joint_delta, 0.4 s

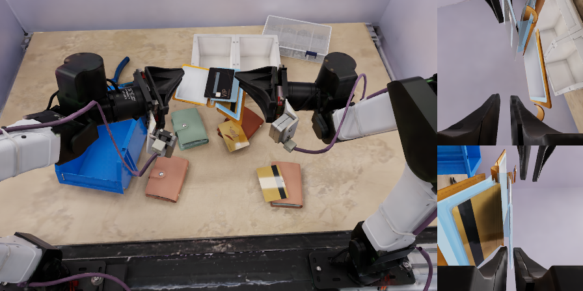R joints 11 98 36 62 -72 -90, 348 -79 201, 11 99 0, 2 0 100, 6. L joints -28 76 39 21 36 108, 331 47 231, 40 -89 -23, 2 25 -97, 10. Camera -119 -15 702, 53 -2 -85, -4 -100 0

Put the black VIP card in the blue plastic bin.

R500500500500500500494 L469534476575464486500
